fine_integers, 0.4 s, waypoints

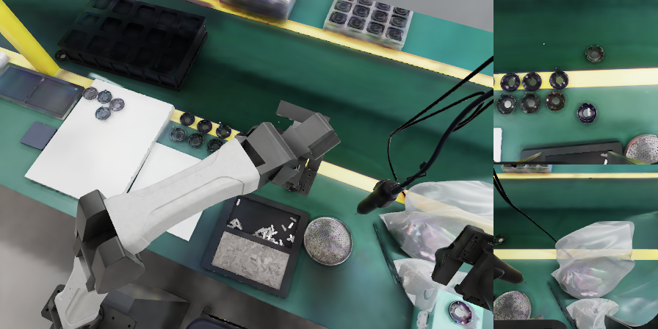R 340 -303 227, 74 1 -67, 1 -100 0, 73. L 413 25 130, 50 -1 -87, -3 -100 0, 73. Camera 151 -3 762, 38 16 -91, 38 -93 0
33971,-30287,22741,-28619,-132,-12790,7303,41289,2506,12960,30333,-486,8040,7336

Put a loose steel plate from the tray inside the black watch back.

33963,-30282,22716,-28628,-137,-12758,7366,41210,2587,12474,30495,-558,7832,7303
